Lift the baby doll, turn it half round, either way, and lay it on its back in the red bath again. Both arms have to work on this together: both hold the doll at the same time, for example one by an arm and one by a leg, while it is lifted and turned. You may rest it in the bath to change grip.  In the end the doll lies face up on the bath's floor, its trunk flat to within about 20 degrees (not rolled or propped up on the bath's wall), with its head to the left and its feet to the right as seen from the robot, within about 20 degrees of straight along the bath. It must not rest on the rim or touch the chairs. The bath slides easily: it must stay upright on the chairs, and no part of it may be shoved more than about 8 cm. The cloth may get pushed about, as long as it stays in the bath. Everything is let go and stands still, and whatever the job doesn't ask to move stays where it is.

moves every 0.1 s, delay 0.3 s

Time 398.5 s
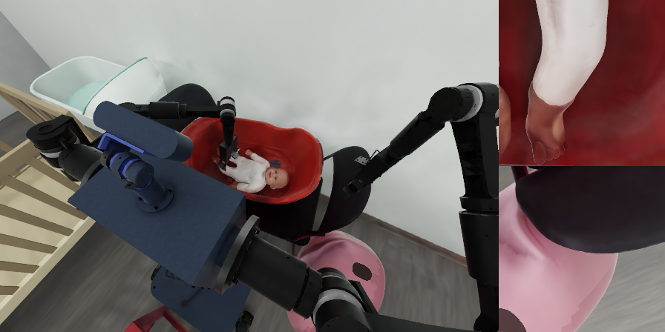C557 R583646327499600505583498555085 L472722399492599507450502413085

R478545577508496500500
R470551579508495501500
R461555578509494502500
R452558575510493503500
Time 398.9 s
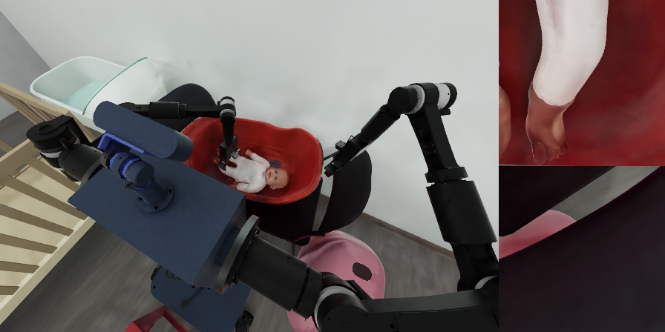C557 R578661358499599517580491559085 L472722399492599507450502413085

R443559570510492504500
R435558563510493505500
R429554555510493505500
R425548546510493506500
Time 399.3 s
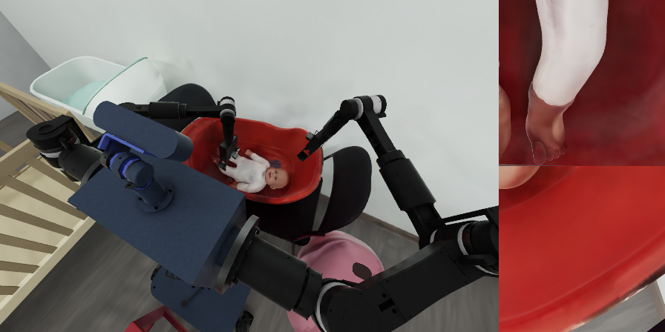C557 R559685392492595531575485564085 L472722399492599507450502413085

R424543537509494507500
R430535528508495507500
R436529520507495506500
R446521514506496505500
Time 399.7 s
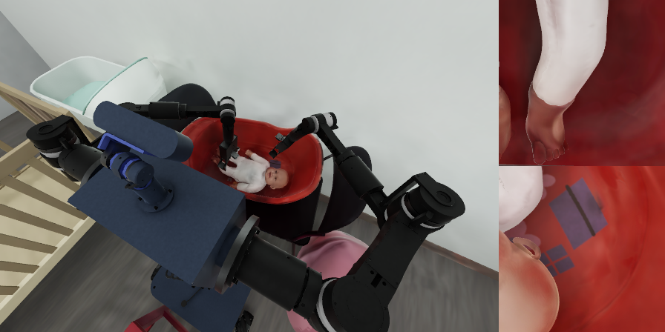C557 R528706413481588544570481569085 L472722399492599507450502413085

R460513508504497504500
R477507504502498503500
R491503502
hold
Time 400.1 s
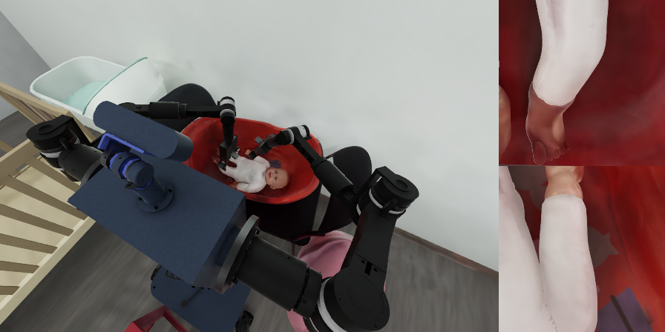C557 R504715420471581550567480571085 L472722399492599507450502413085

hold
hold
hold
L498505502499499499492
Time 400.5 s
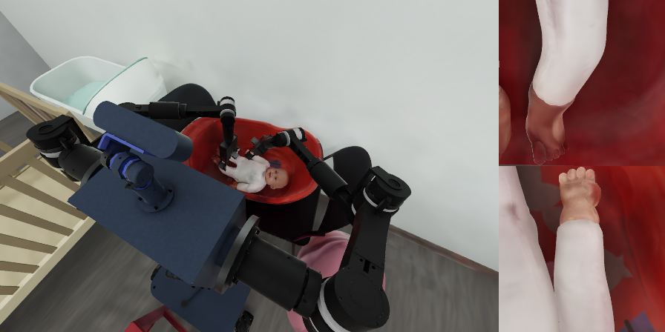C557 R504716421470581551567480571085 L472722399492599507450502413085

L496510505498499499492
L496512506498499500492
L496512506
L496512505498500500500
L496512505497499500500
L497508504
